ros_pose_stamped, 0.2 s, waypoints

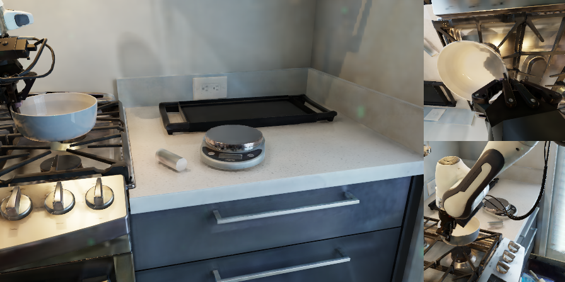R 587 187 131, 19 0 -98, -39 92 -8, 5. Camera -89 -389 369, 91 19 -36, 21 -98 0
pose: {position: {x: 0.5874, y: 0.1871, z: 0.1310}, orientation: {x: -0.203, y: 0.975, z: -0.021, w: 0.092}}
gripper: {position: 0.0052}

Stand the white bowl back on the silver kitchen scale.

pose: {position: {x: 0.6091, y: 0.1455, z: 0.1310}, orientation: {x: -0.203, y: 0.975, z: -0.019, w: 0.092}}
gripper: {position: 0.0003}
